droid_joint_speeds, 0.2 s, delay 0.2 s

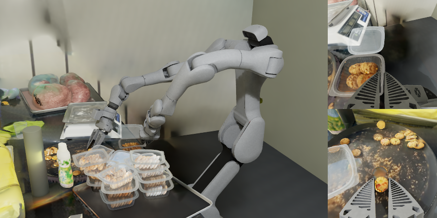R joints -32 -35 -50 -52 35 -43 26, 500 -266 22, 53 27 -81, 46 -89 0, 36. L joints -15 2 148 -82 -87 -12 -13, 222 -200 48, 4 -67 -74, -99 10 -14, 9. Base. Camera 581 1455 859, -25 -90 -34, -96 27 0

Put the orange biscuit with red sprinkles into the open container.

[-0.01, -0.01, 0.00, -0.03, 0.00, -0.01, 0.00, 0.71, 0.00, 0.00, 0.00, 0.00, 0.00, 0.00, 0.00, 0.96, 0.000, 0.000, 0.00]
